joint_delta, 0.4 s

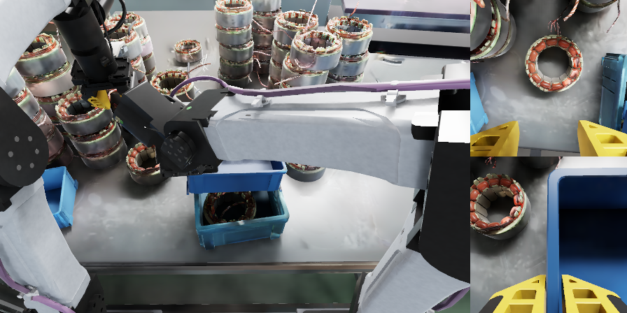R joints 59 96 75 -39 28 45, 276 80 169, 63 14 -76, 13 -99 -7, 7. L joints -1 106 114 -87 -1 -8, 371 225 239, 19 1 -98, 13 -99 1, 39. Camera -77 -14 556, 68 0 -74, -1 -100 -1

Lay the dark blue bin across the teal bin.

R504520496531553475493 L500503498497500498499
